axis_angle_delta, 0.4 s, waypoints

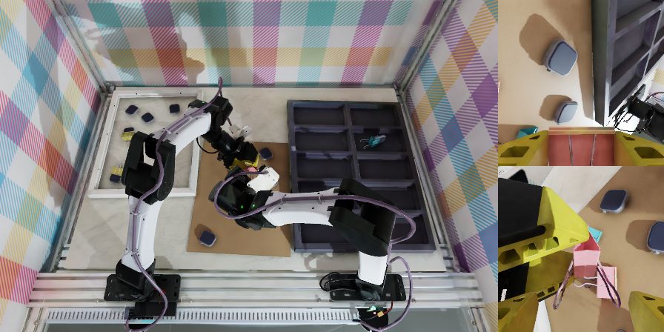R 291 23 111, 86 0 -51, -38 -67 -64, 61. L 339 13 104, -30 -68 -67, -10 -67 73, 41. Camera -167 10 960, 51 0 -86, 0 -100 -1

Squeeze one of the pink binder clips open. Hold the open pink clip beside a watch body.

right position: 0.1 0.0 0.0; rotation: 0.94 -0.18 -0.29 0.2; gripper: 5.9
left rotation: -0.78 -0.41 0.47 0.1; gripper: 3.0
